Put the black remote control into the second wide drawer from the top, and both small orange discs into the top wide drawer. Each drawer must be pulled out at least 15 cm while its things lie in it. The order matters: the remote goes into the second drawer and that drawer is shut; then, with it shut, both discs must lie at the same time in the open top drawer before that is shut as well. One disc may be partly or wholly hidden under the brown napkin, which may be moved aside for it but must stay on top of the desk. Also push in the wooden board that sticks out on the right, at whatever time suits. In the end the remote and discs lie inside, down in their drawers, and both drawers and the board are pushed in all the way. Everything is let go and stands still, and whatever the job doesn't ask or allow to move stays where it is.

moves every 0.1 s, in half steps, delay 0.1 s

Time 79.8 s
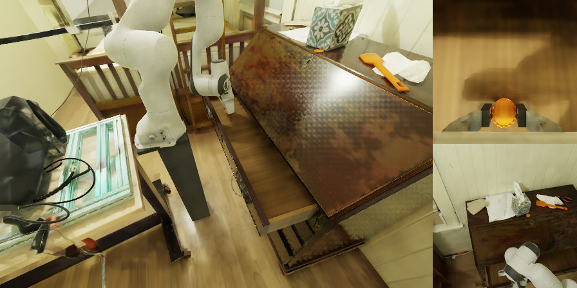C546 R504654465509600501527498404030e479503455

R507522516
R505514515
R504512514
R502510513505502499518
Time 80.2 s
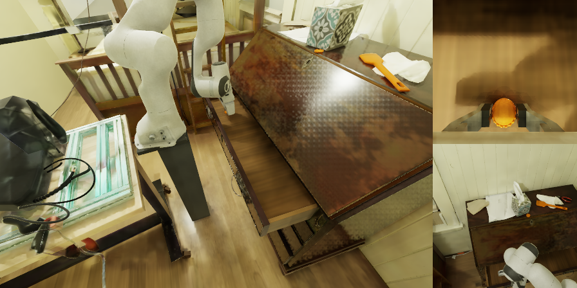C546 R505656466509600501527498404030e480506457

R502510513503502499518
R501510510503500499513
R501508505
R502504504
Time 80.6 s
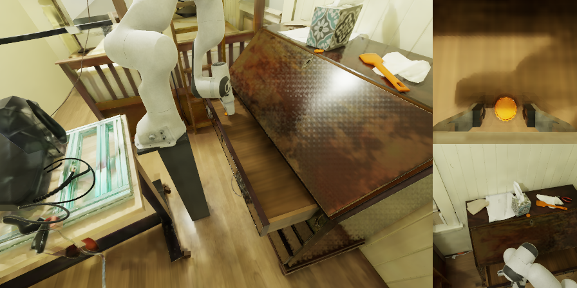C546 R505657467510600502527500404047e480507457

hold
hold
hold
hold
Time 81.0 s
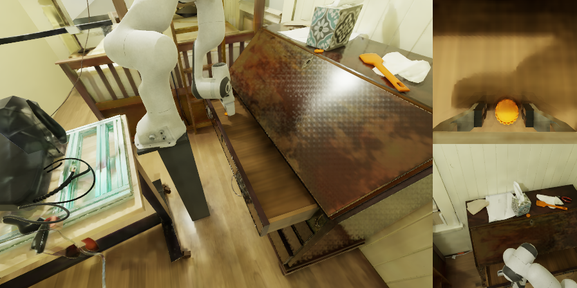C546 R505658467510599503527500404046e480507457

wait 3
R497474498
R494450499
R490410497
R483372493
R484336484
R484312476
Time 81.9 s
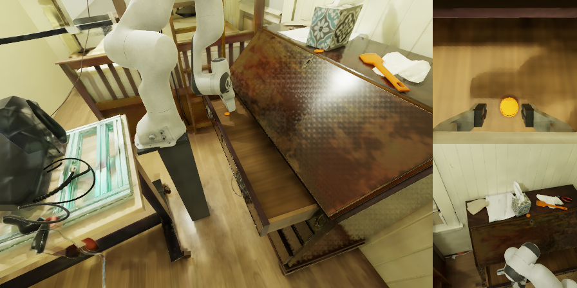C546 R506649469511599505528502404046e478500453

R500302465496502502500
R514298453
R542310436498498499500
R561322424499494495500
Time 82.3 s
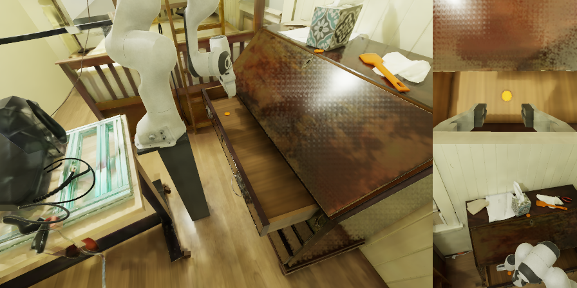C546 R508625468511599505526502403046e471478435

R579340417498492492500
R585356415498490492500
R588368417499492495500
R588374422499490495500
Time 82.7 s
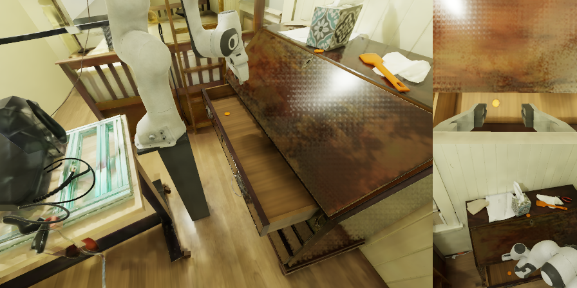C546 R524603459517598506527501404046e463465413

R590378425499490495500
R594380430500490496500
R599380430500492496500
R602382433499492497500
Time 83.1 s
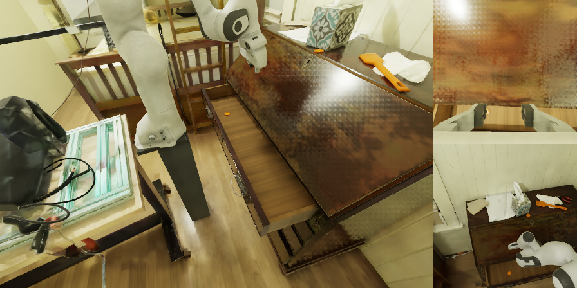C546 R542583447523597507530500405046e454461402

R601384434501490498500
R602384437501490498500
R606388442502490497500
R611392445503488495500
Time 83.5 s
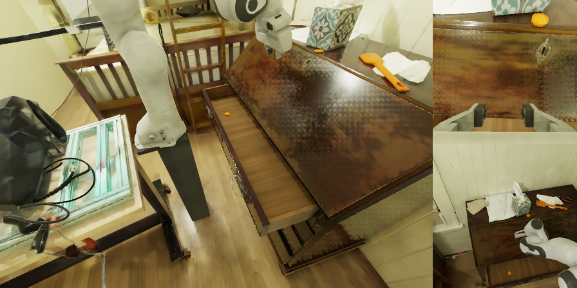C546 R557568438527596508531499405046e451460398

R622410463504486498500
R634430477503482502500
R633462499501480505500
R630490516499480506500
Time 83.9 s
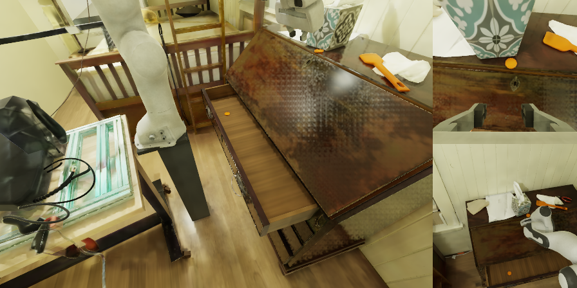C546 R577552431532594512536499407046e456461398

R608512526498480508500
R589520529499482509500
R557518522499486509500
R533512515502490508500
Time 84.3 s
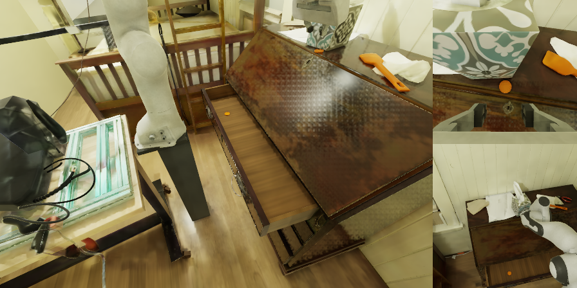C546 R591553433531594511542497409046e466464404

R514504508502492508500
R501500505505494508500
R497498505505494508500
R495500504505494508500
